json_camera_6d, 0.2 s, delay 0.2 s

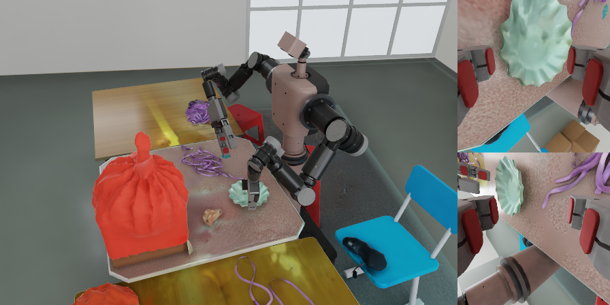R 5 -10 2031, 32 93 -17, -28 27 92, 106. L 100 184 1806, 1 34 94, 1 -94 34, 106. Camera 1264, 0 -83 -56
{"right": {"position": [0.005, -0.010, 2.031], "rotation": [-0.908, 0.244, -0.342, -0.276, 0.266, 0.924], "gripper": 0.106}, "left": {"position": [0.100, 0.184, 1.806], "rotation": [-1.000, -0.003, 0.016, 0.008, -0.939, 0.343], "gripper": 0.106}}

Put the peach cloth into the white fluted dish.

{"right": {"position": [0.002, -0.010, 2.032], "rotation": [-0.909, 0.240, -0.342, -0.276, 0.267, 0.923], "gripper": 0.106}, "left": {"position": [0.098, 0.174, 1.789], "rotation": [-1.000, -0.008, 0.013, 0.013, -0.917, 0.400], "gripper": 0.106}}
